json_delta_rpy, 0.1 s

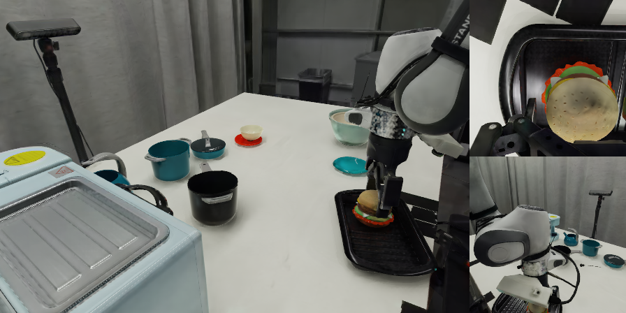R 343 -111 46, -1 0 -100, -41 91 0, 87. Camera 294 501 445, 49 -74 -45, -84 -54 -3

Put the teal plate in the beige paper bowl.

{"arm": {"position": {"x": 0.1, "y": 0.3, "z": 8.7}, "grip": 1.00}}
